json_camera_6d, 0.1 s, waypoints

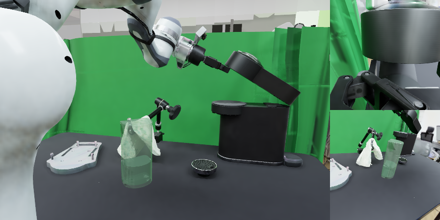R 251 -159 872, 90 44 -4, -16 24 -96, 83. Camera 388, 0 -98 -20
{"arm": {"position": [0.251, -0.159, 0.872], "rotation": [0.407, -0.868, -0.285, -0.160, 0.239, -0.958], "gripper": 0.083}}

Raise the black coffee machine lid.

{"arm": {"position": [0.281, -0.233, 0.836], "rotation": [0.524, -0.805, -0.278, 0.070, 0.366, -0.928], "gripper": 0.083}}
